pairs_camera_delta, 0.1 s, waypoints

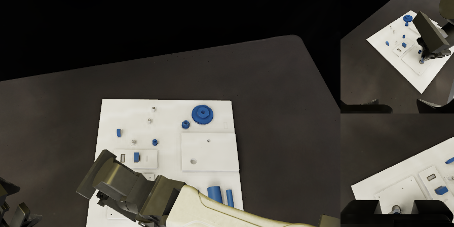R -94 206 666, -49 16 86, 46 -79 41, 13. L -279 177 548, 49 -14 86, 71 63 -31, 74. Camera 744, 3 -46 -89

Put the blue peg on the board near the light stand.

R: position x=+0 y=+1 z=+2 rotation rx=-0.6 ry=+0.1 rz=+1.0 grip=-13 | L: position x=+0 y=+0 z=-1 rotation rx=-0.3 ry=-0.2 rz=-0.3
